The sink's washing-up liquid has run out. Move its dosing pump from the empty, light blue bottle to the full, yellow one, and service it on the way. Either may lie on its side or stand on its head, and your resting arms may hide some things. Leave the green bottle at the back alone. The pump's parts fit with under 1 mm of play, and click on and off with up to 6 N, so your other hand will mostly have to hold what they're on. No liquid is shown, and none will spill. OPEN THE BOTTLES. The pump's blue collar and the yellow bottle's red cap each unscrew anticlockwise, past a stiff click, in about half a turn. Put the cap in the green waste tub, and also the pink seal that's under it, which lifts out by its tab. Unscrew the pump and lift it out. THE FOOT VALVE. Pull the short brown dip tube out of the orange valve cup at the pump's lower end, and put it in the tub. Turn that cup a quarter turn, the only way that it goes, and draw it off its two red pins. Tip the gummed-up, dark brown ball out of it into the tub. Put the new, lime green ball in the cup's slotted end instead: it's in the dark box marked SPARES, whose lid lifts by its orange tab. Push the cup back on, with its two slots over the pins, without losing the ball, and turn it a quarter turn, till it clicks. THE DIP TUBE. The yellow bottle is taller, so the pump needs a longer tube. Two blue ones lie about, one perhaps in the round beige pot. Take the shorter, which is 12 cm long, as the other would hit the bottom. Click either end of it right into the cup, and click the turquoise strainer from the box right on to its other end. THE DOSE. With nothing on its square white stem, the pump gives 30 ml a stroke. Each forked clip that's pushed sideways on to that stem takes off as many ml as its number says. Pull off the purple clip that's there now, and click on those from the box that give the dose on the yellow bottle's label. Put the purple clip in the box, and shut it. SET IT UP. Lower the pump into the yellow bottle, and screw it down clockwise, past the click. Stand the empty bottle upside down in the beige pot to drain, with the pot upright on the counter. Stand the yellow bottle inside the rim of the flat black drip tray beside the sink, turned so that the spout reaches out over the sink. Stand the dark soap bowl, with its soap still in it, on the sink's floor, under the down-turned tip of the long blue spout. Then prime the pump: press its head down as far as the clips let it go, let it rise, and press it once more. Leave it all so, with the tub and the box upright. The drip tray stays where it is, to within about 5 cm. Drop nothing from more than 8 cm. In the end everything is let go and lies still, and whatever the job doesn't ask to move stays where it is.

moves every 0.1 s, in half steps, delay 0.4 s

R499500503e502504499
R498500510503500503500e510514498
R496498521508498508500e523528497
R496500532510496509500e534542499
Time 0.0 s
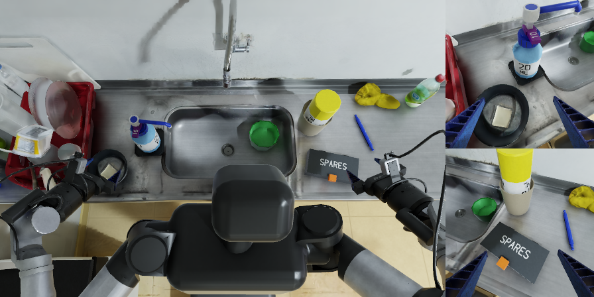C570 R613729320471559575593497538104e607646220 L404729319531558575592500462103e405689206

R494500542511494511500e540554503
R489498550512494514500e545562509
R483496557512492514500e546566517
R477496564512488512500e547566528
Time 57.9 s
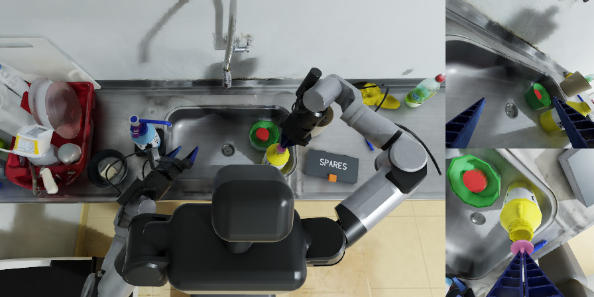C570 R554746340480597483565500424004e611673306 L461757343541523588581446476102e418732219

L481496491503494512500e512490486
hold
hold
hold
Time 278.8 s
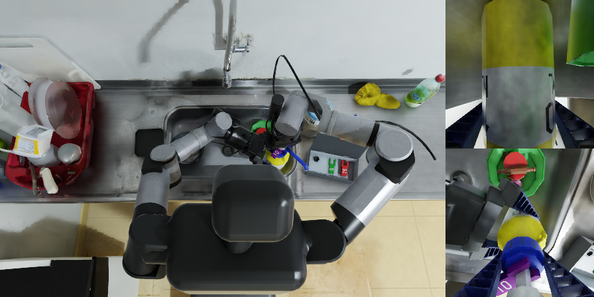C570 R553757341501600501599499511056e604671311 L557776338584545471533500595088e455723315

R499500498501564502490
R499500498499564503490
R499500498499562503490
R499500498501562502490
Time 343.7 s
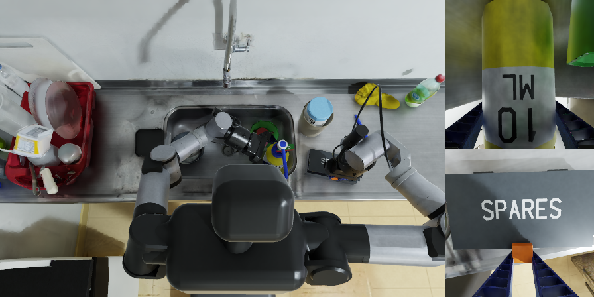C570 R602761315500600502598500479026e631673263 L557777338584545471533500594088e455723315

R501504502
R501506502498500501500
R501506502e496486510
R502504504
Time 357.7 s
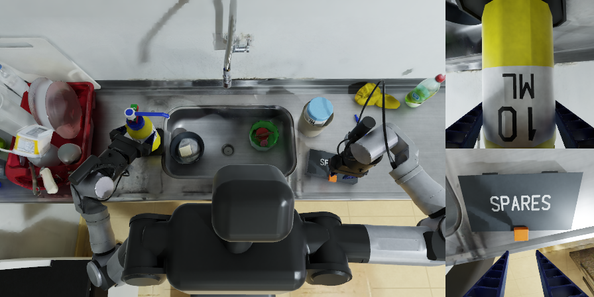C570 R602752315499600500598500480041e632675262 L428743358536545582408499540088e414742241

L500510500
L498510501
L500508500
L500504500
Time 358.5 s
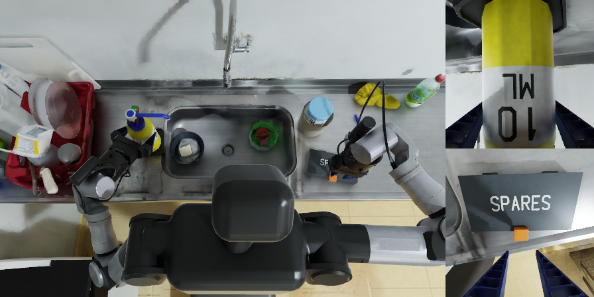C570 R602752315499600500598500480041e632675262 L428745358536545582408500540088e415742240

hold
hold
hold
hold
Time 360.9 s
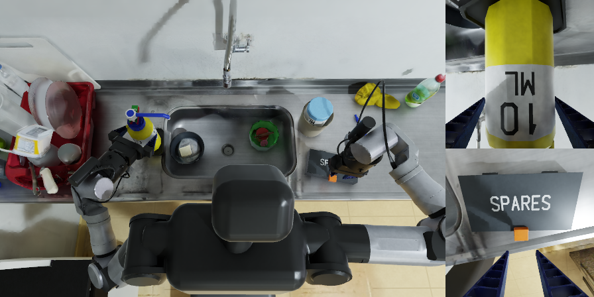C570 R602752315499600500598500480041e632675262 L426742353537545581409501541102e414741237

hold
hold
hold
hold
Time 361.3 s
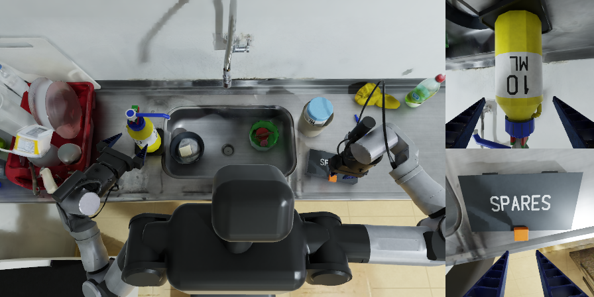C570 R602752315499600500598500480041e632675262 L422738344536546582408500540102e413737230

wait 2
L498486505502502499500e489496509
L500450520501506497500e457480533
L501404534499510498500e422456563
L506366541501512502500e408432580
L513354536503510503500e415420581
L516368524503508503500e437424568
L514412512e462446544
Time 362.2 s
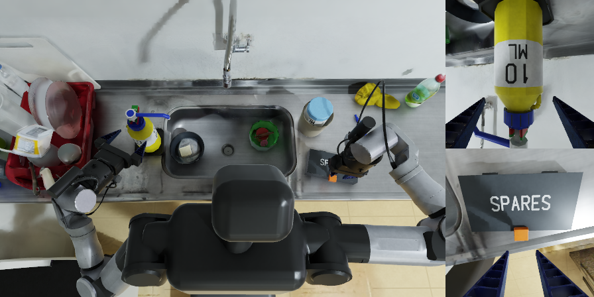C570 R602752315499600500598500480041e632675262 L423728348540546580410502544102e406732236

L504462505e486478519
L500494500
hold
hold
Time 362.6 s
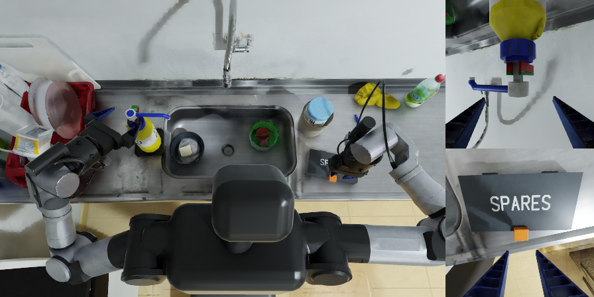C570 R602752315499600500598500480041e632675262 L426702353544545578413500549102e393719248

hold
L501502502500500500460
L502504504500500500460
L502506504500500500460
L503506503500500500460
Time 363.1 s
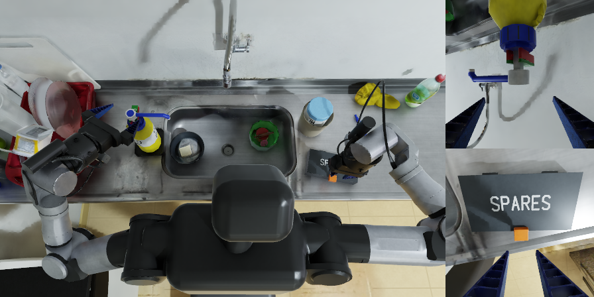C570 R602752315499600500598500480041e632675262 L426702353544545578413500549102e391717250

L503506503500500500460
L503508503500500500460
L504510505500500500474
L504512505500502500492
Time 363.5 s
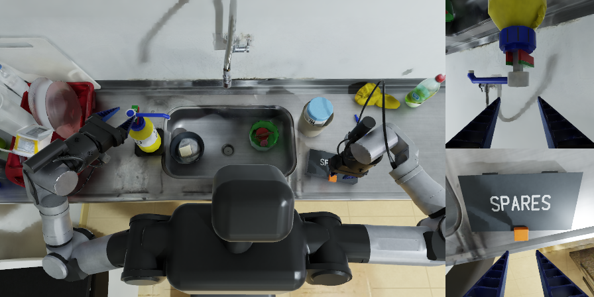C570 R602752315499600500598500480041e632675262 L426703353543545578413500549041e391718250

L503508501
L501506502
L500508500
L500510500
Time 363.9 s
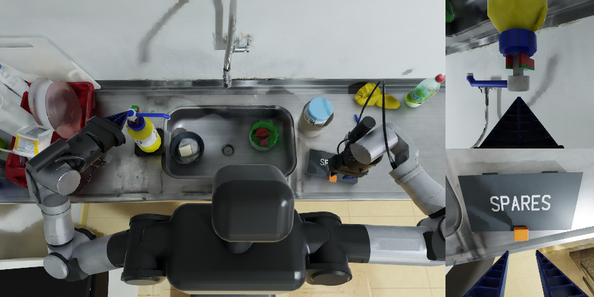C570 R602752315499600500598500480041e632675262 L427705354544546578413500549000e392719250

L500510500
L500510500
L500512500
L500512500
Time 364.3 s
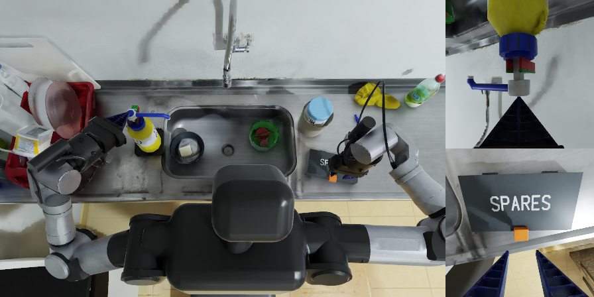C570 R602752315499600500598500480041e632675262 L427706354544545578413500549000e392720250

L500510500
L502512499
L501514497
L501514497
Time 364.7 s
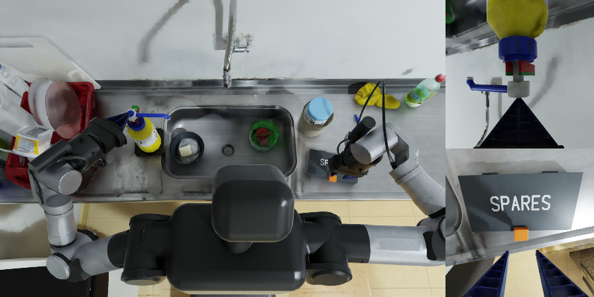C570 R602752315499600500598500480041e632675262 L427707354544545578413500549000e393721249

L499514498
L500514500
L502514499
L501514497
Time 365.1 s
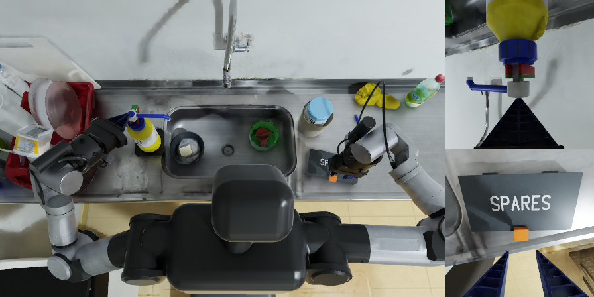C570 R602752315499600500598500480041e632675262 L427708354544544578413500549000e393721249

L499514498
L499514498
L501512497
L501512497
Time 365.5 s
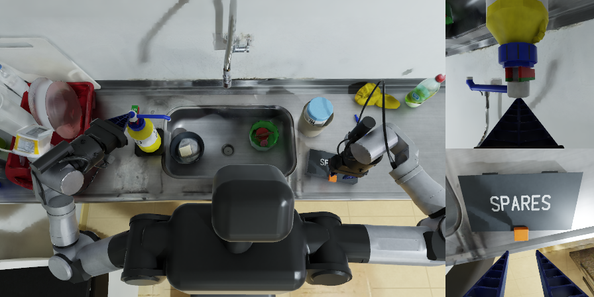C570 R602752315499600500598500480041e632675262 L427708355544544578413500549000e394722248

L499514498
L499512498
L501512497
L501514497
L499514498
L499512498
L501512497
L501514497
L501514497
L499512498
L499500498e496494502
L499476498e487480510
L499466498e486476512
L499480498e493488505
L500494500
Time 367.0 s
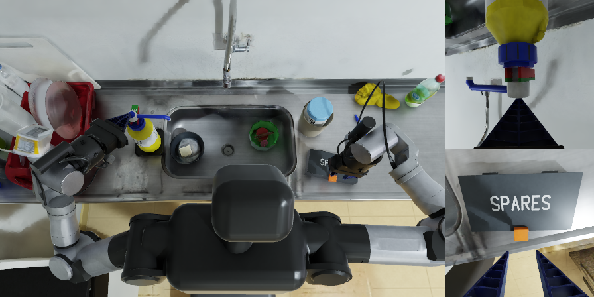C570 R602752315499600500598500480041e632675262 L427708355544544578413500549000e393721249

hold
hold
hold
L500514500e507510495
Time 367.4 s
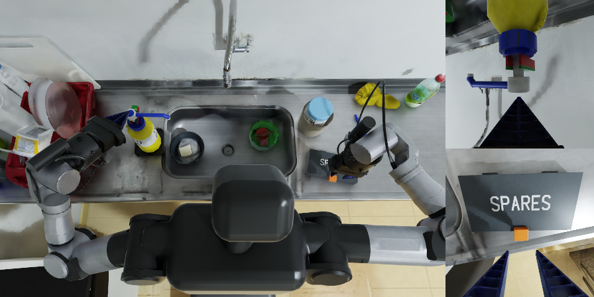C570 R602752315499600500598500480041e632675262 L427704354544545578413500549000e392719250

L500538500e516526487
L502544499e518528486
L501528497e510516492
L501514497
L501512497
L501512497
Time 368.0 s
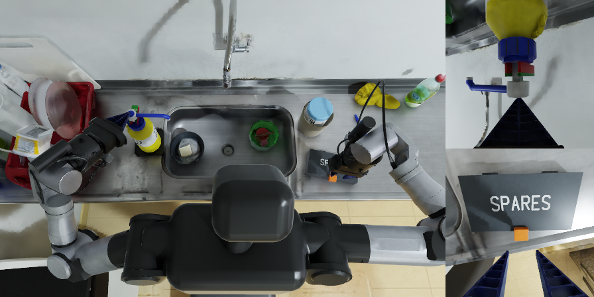C570 R602752315499600500598500480041e632675262 L427708355544544578413500549000e394722249

L501512497
L501512497
L501512497
L501512497
L501512497
L501512497
L501512497
L501512497
L501512497
L501512497
L499482498e489482509
L499422498e467442531
L499396498e465432536
L498438501e482464518
L498488501
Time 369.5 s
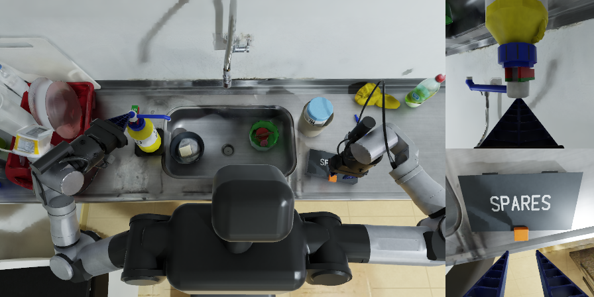C570 R602752315499600500598500480041e632675262 L427708354544545578413501549000e393720250

hold
hold
hold
L500502500500500500540
